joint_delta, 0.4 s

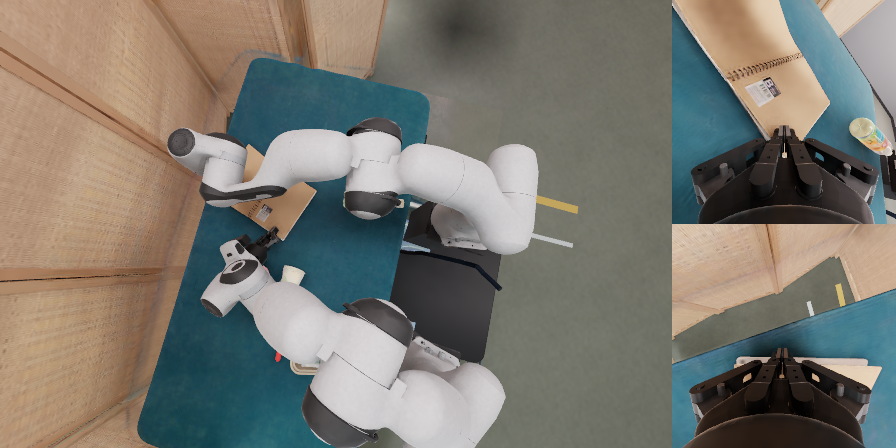R joints 8 67 -2 -54 -2 126 -22, 804 -156 34, 11 -4 -99, -25 -97 1, 1. L joints -24 41 13 -107 -75 122 44, 566 -22 35, -10 -73 -68, -69 -44 57, 1. Camera 338 14 1021, 4 -13 -99, -95 -31 0

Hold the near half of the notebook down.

R501507499504499513503499 L502526497521489510510499
